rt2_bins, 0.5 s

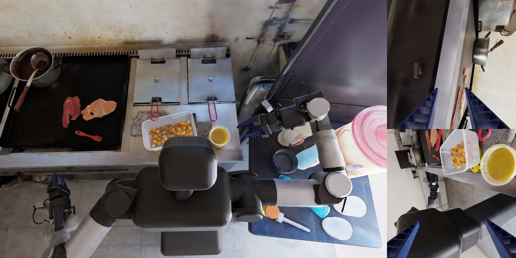R 251 -256 464, -1 87 -49, -10 -49 -87, 102. L 118 664 201, 80 49 -35, 29 18 94, 44. Camera -39 -37 1279, 35 -1 -94, -3 -100 0

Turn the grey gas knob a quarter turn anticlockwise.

0 128 128 128 128 128 128 1 131 126 72 124 80 177 144
